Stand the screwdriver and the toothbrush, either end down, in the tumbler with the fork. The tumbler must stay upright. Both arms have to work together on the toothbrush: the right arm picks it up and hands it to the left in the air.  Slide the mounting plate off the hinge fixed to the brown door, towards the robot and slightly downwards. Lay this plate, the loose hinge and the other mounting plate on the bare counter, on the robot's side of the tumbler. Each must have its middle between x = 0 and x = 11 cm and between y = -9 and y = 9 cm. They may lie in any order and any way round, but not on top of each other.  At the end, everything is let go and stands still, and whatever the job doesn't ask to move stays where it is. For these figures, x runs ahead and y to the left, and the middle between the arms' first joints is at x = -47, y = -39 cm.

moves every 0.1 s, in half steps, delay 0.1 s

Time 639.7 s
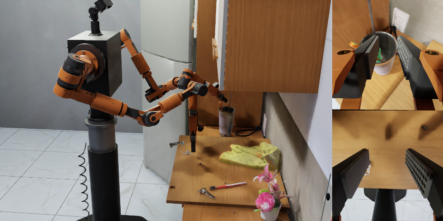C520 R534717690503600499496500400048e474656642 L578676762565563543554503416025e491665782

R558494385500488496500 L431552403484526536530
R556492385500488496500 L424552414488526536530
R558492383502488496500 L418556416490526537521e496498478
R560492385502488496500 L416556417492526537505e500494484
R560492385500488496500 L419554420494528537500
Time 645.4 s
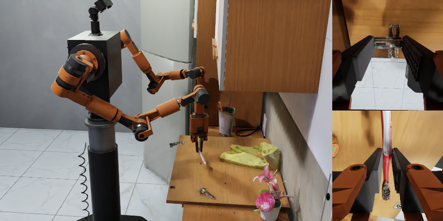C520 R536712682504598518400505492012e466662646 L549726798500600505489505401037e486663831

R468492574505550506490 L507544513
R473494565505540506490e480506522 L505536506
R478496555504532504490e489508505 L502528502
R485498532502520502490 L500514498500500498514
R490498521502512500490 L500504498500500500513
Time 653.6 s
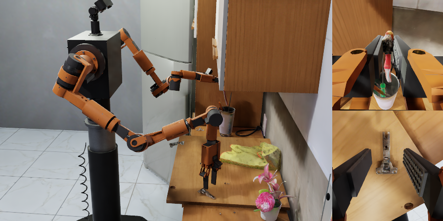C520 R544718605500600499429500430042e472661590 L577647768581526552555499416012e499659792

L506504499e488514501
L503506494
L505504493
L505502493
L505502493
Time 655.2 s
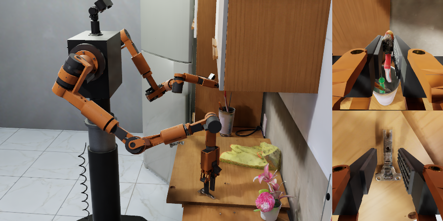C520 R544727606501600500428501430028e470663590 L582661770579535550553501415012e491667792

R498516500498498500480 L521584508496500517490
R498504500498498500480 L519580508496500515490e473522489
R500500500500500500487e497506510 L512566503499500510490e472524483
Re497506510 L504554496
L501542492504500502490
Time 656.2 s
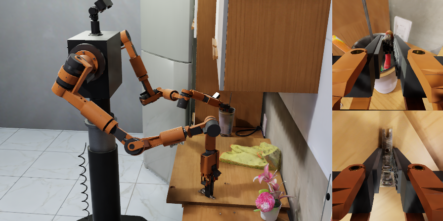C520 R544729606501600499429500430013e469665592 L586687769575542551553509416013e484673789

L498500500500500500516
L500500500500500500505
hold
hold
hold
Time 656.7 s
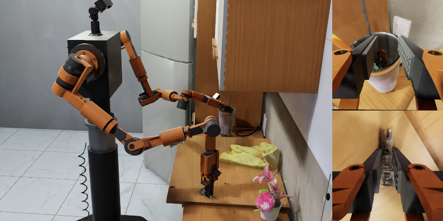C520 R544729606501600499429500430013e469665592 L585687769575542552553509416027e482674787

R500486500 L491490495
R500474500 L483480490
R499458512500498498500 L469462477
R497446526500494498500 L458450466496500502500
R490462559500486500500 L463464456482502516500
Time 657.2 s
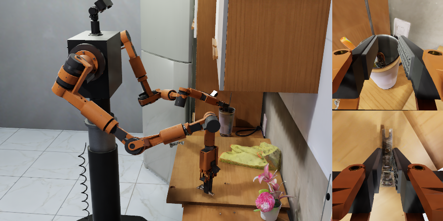C520 R542724607500600499430499428013e470664593 L581682766574543552553509416027e482674785

R485482588500480500500 L474484448471504529500
R480492609500476500500 L462510450468508538500
R478496615500474500500 L446530452468514540500
R479496623502472500500e501510578 L419550459478520539538e494506503
R479496623502472500500e501506582 L396560467488524538538e484518522
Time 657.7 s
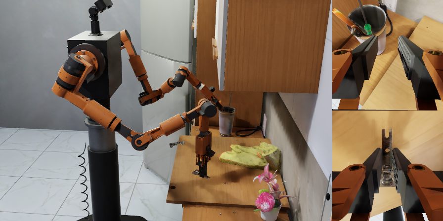C520 R538719636501600499448500414013e472665607 L566684752558576529542502409037e482672775

R477496623500472500500 L389566476494526535528
R477496623500472500500 L389566474494526533510
R479496619500472500500 L389566476494526533500
R477496621500472500500 L387566476494528533500e464528520
R479496619500474500500 L387566476494528533500e464526522
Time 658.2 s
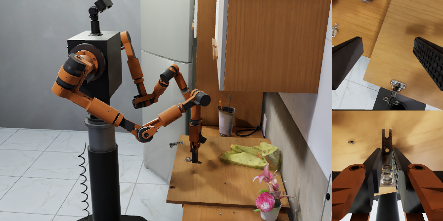C520 R532718665501600500469500405013e472664624 L539699746539591513519506402065e474678778

R480496615500474500500 L387566478494528533500
R484506590500480500500 L391564476494526533500
R488518570502484500500 L395560477495524531500
R492530541502490500500 L420556485496518523500
R496538521 L438554489496514517500e473516525
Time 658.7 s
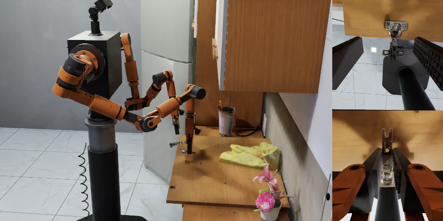C520 R528720690501600501488501401013e472661639 L511716740513599502494503400065e463685781

R499534508 L465540492497508510500e487510528
R500528502 L486530500
R500514500500498500516 L498516498
R500502500500498500516 L498504500
R500500500500500500513
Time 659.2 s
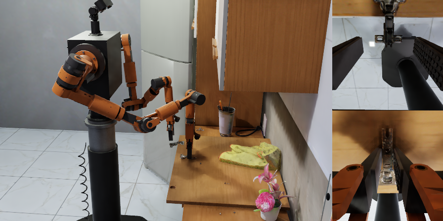C520 R528727691501600501489501401020e470662640 L505724739507600499489500401065e458687785

hold
hold
hold
R500486500 L500514500
R500474500 L502528500
R496456486 L500540500
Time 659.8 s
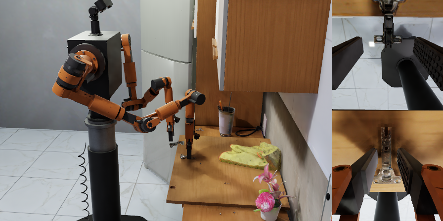C520 R527726690500600500489500401027e470662639 L505725738507600499489500401065e458688786

R493440473 L500548500
R482452442500500496538 L498542500
R472470411497502494538 L498532500
R464478395498502496527 L500516500500500500473
R461480386500500496509 L500504502500500500473
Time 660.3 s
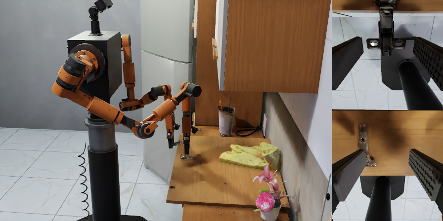C520 R523714677504600499490500401060e469666630 L504735738507600499488500401061e454689789

R461482384 L500500500500500500480
R461482384498502496500 L500500498500500500489
R462480388 L500500500500500500489
R462480390500500496500 L500500500500500500489
R470484407
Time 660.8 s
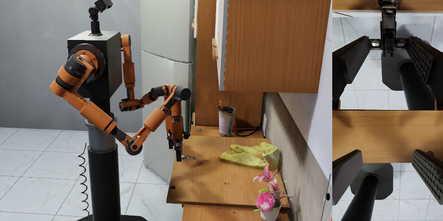C520 R513708647507600499489500401064e463673608 L505735738507600500489501401050e454689789

R475488422500502496500 Le509498505
R484492449 Le509498507
R489496469
R495498487
R500500496
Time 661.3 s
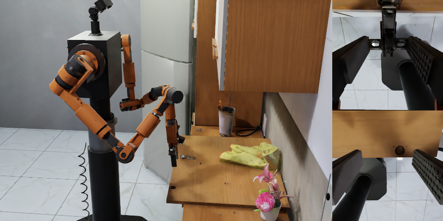C520 R508705632509600499488500401064e458675596 L505735738507600500489500401050e455689790

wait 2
L494500501
L488502501
L486504502
L484504502
L476506505
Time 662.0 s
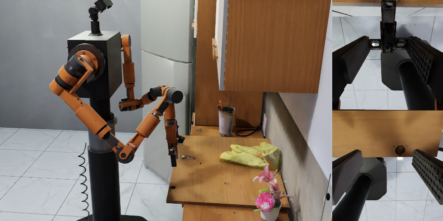C520 R508705632509600499488500401064e457675596 L503736738507600499489500401050e453690791

L468510505500500504490
L460514506
L456514505500500504490
L464512506e467508496
L476508503500500504490e473506491
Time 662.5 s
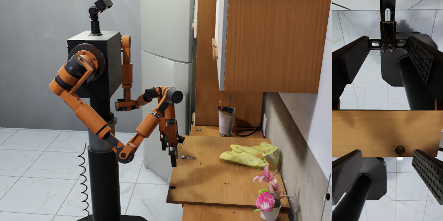C520 R508705632509600499488500401064e457675596 L494739740504600500488500401050e447691792

L488504499
hold
hold
hold
L501486508
L504474514
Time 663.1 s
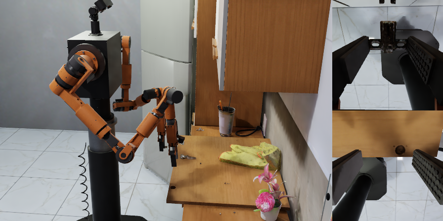C520 R508705632509600499488500401064e457675596 L491739741503600500488500401050e445692790

L507446527
L513420541
L534426553
L553438561
L569468563498492502490e508476407
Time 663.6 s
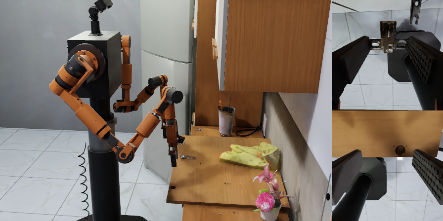C520 R508705632509600499488500401064e457675596 L499722753504600501485501401050e448690782

L592490566498492502490
L609498573
L606500569500498502490e592480568
L609500573e595474578
L611498574
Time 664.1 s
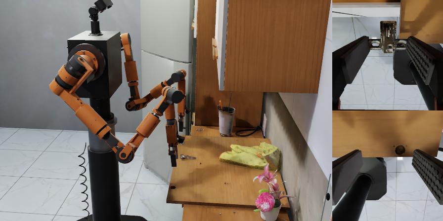C520 R508705632509600499488500401064e457675596 L522721769501600500489500401050e461684780

L600506566
L591514558500498502490
L563528541
L541534524
L524542514
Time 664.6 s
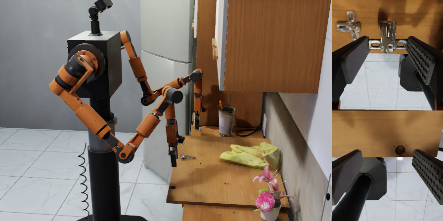C520 R508705632509600499488500401064e457675596 L544726784500600501490501400050e476678793

L515544506
L506538501
L502528500
L500514500500500500514e497502512
L500504500500500500513e499500512
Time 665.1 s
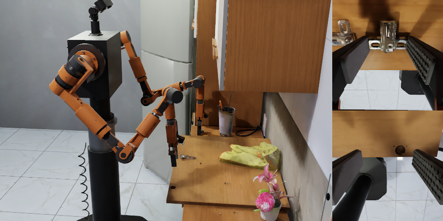C520 R508705632509600499488500401064e457675596 L547735785499600500490500400051e476678794

L500500502500500500511
hold
hold
hold
L500488500
L498474500
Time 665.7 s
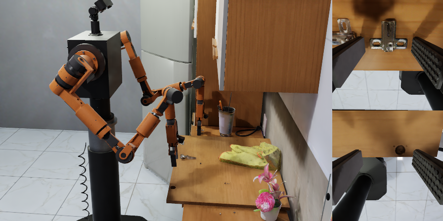C520 R508705632509600499488500401064e457675596 L547735785499600500490500400061e476678795

L493446495
L491424489
L489432459500500498483
L484450431500500500483
L477472404500500500487
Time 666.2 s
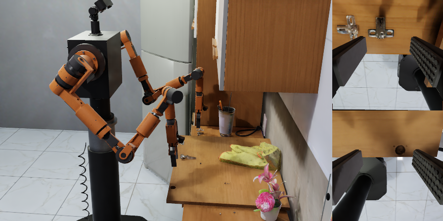C520 R508705632509600499488500401064e457675596 L544721779500600500491500400050e479676791

L477484386
L475490382e498494448
L475490378e503490455
L473492380
L475490378
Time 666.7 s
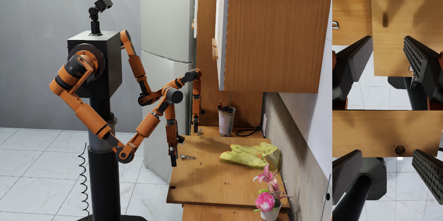C520 R508705632509600499488500401064e457675596 L538717749500600501492501400042e479674776

L475490380e508478449
L475490382e516474460
L477490382
L477488378
L475488380
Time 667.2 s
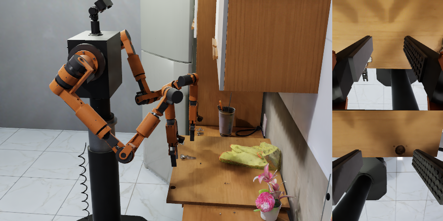C520 R508705632509600499488500401064e457675596 L531715717499600501491501400042e480667761

L475490384e555444484
L482500407e556446494
L488510429
L494516460
L496518484e517486506
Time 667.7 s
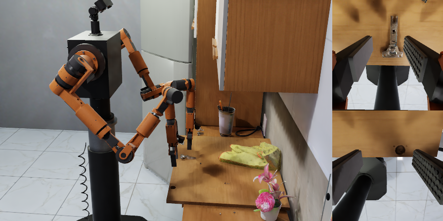C520 R508705632509600499488500401064e457675596 L526715692500600500491500400042e488656755

L500512496e517490510
L502504502
hold
hold
hold
L502512500500500500488
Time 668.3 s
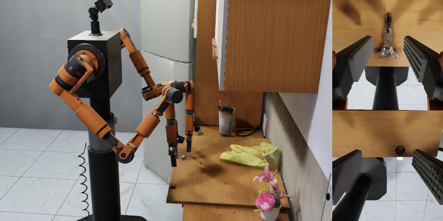C520 R508705632509600499488500401064e457675596 L526717691500600500491500400042e490655756

L502526500500502500488
L504538500502504500491
L504546500e505500508
L502540500500502502500e505500510
L502530502
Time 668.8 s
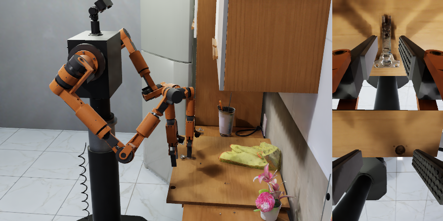C520 R508705632509600499488500401064e457675596 L526726691499600501488501401029e490656756

L502514500500500500479
L500504500500500500479
L500500502500500500486
hold
hold
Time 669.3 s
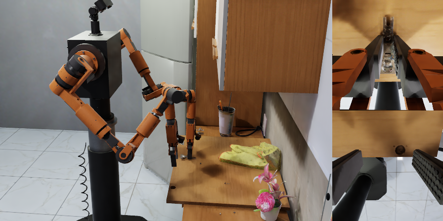C520 R508705632509600499488500401064e457675596 L527728691499600501488501401013e490656757

hold
L500488500500500500504
L500474500
L504462514
L509452529
L519472564
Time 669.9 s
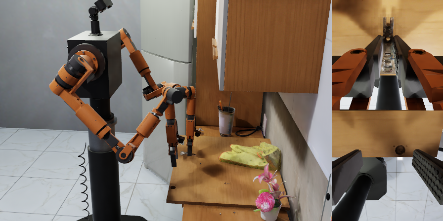C520 R508705632509600499488500401064e457675596 L527722693499600501488501401013e491656759

L526492592
L531502613
L531502619
L534500623
L534500623500498500500
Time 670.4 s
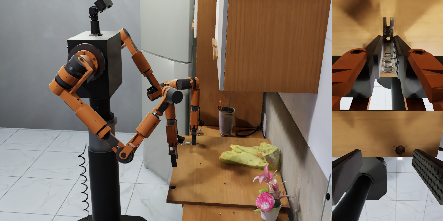C520 R508705632509600499488500401064e457675596 L535720719500600501488501401013e495660779

L534500623
L532500623
L531500621
L533500621500498500500
L530508607
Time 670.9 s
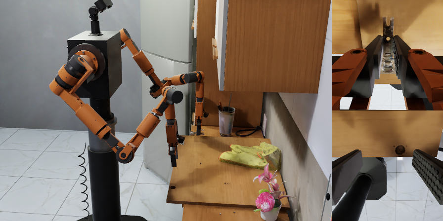C520 R508705632509600499488500401064e457675596 L543719751500600501488501401013e495662803

L527518596e482506560
L519530564e480510538
L512540539500496500500
L508544521
L505544510
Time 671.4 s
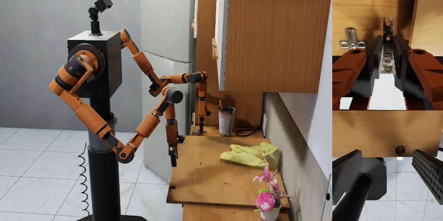C520 R508705632509600499489500401064e457675596 L549726768500600500490500401013e492663815

L502536504
L502528502
L502514500500500500515
L500502500500500500515
L500498500500502500513
